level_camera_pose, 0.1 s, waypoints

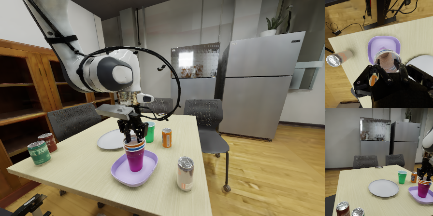R -127 253 384, -1 100 0, -91 0 41, 54. Camera 388, -1 27 96, 100 3 0
R468563346499600500409500541054

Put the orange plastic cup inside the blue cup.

R469564346501600500408501540031
